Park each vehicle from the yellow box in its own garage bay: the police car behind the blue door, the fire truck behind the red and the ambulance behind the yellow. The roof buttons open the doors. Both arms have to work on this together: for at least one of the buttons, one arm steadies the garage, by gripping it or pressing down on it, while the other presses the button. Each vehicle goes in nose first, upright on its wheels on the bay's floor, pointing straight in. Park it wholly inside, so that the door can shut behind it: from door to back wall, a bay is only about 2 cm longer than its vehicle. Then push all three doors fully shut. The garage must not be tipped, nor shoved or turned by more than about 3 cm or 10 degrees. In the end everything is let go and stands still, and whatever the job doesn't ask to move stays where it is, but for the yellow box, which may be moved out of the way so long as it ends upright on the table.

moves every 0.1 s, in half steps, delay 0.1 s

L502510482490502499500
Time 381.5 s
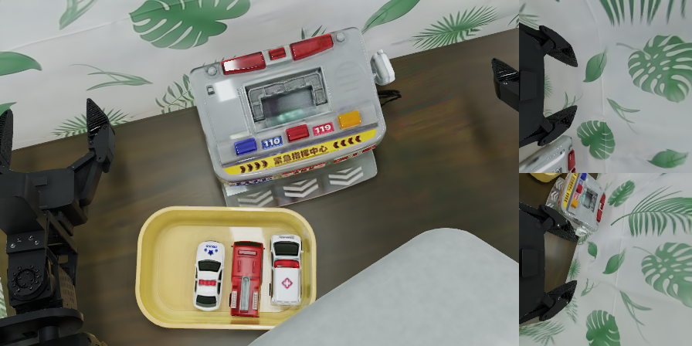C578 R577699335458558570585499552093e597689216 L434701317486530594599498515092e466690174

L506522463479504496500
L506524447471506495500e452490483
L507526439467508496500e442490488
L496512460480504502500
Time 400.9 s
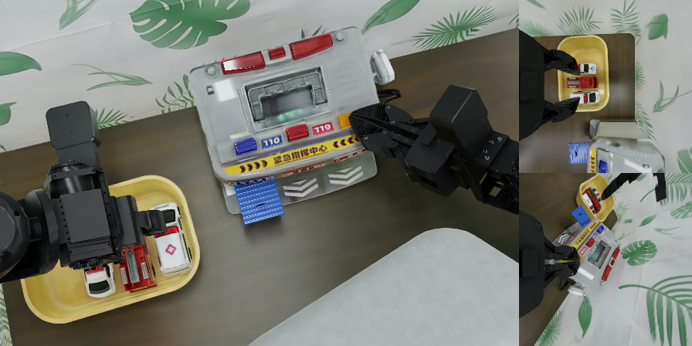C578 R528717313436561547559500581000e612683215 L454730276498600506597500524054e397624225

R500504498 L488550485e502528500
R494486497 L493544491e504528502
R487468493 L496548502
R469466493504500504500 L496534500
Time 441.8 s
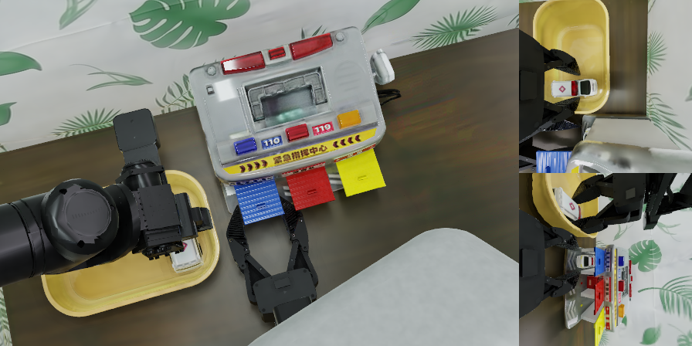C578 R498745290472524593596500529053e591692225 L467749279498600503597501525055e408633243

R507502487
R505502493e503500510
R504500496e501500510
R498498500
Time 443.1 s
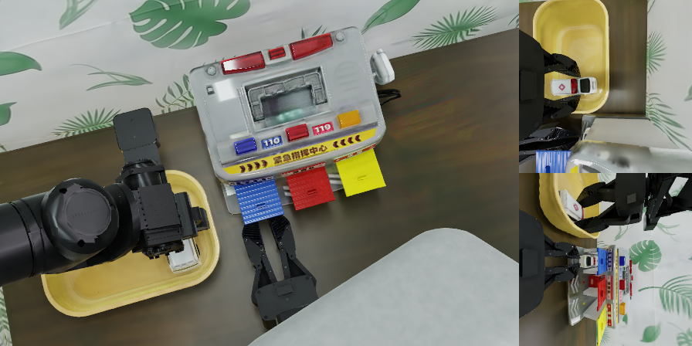C578 R498745288472525593596500528010e592692225 L467749280498600503597501525044e408633243

hold
hold
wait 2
R494502523 L500476500
R487504546 L500454500
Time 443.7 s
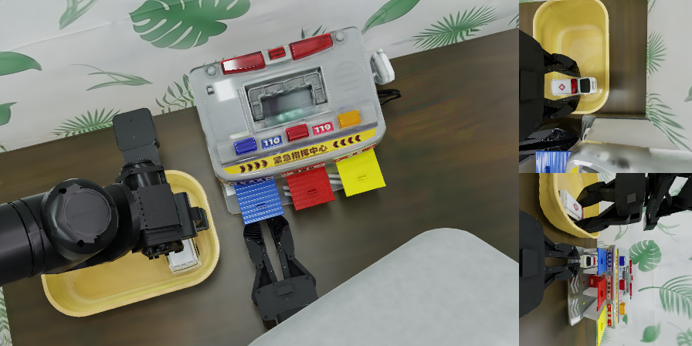C578 R498745288472525593596500529008e592692226 L467748279498600503597501525044e408632243

R486502556 L500434502
R488500552 L500426502
R492500533 L500446504
R492498535 L500456504e488492483
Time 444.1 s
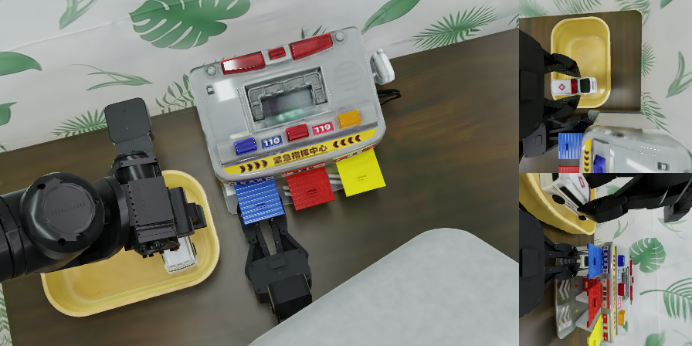C578 R496746297472525593596500528008e589693230 L467737279498600503597501525044e405627240

R489502542 L500456500e488494481
R494500533 L502470502
R498500514 L500490502
R506500479
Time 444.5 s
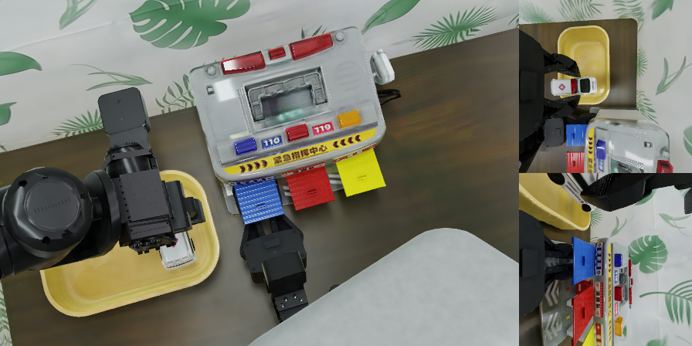C578 R494745303473524593596500528008e588693232 L468730280498600504597501525044e404626238

R510498461
R512500446
R511500453
R510498461
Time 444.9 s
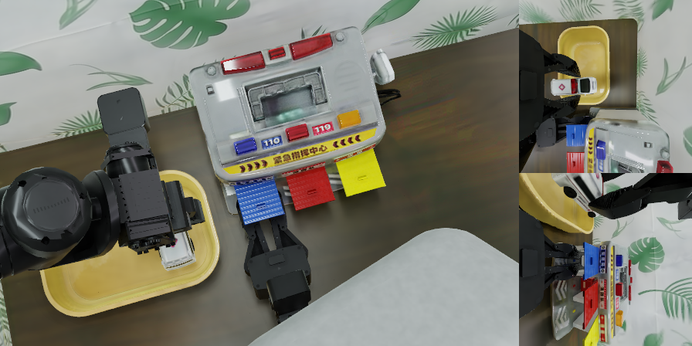C578 R496745297473524593596500528008e590693230 L467730280498600503597501525044e404626237

R509498469
R506500477e506498503
R504500481e505500506
R500496486
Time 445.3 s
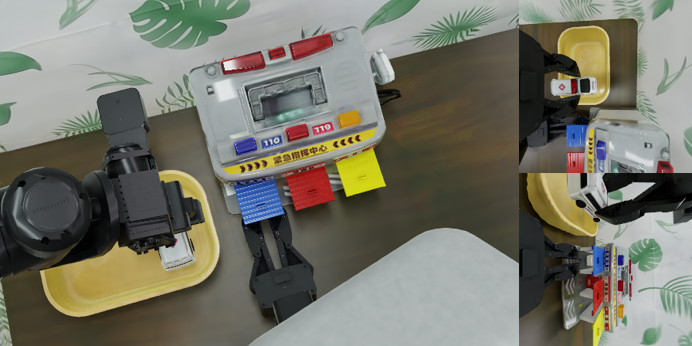C578 R498745291473525593596500528008e591692228 L467730279498600503597501525044e403626237

R503496488
R502498486
R504500483
R504500483
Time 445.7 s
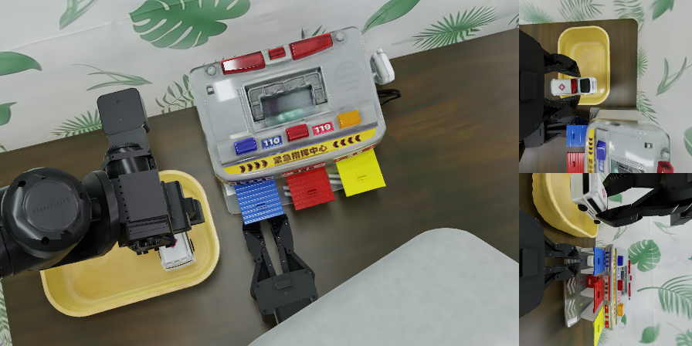C578 R498744289473524593596500528008e592692228 L467730279498600503597501525044e403626237

R502500486
R501500492
R502500496
hold
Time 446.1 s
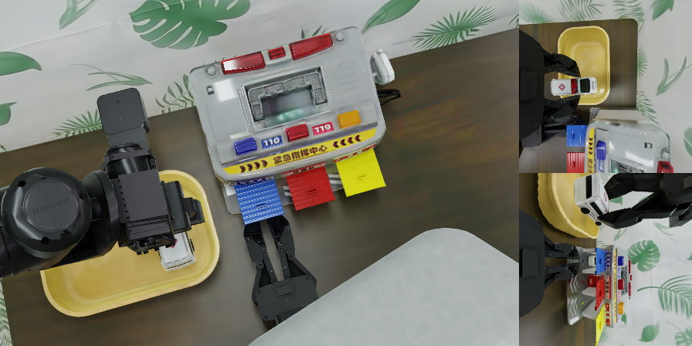C578 R499744288473525593596500528008e592692227 L467730279498600503597501525044e403626237

hold
hold
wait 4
R509496471500492500540
R518492444500486500540
